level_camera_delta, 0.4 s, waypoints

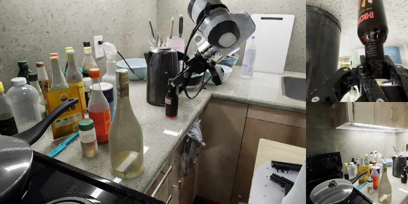R 70 290 806, -66 71 23, -33 -1 -94, 34. Camera 422, 0 41 91, 100 0 0

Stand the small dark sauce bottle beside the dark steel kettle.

R498499499500500500467
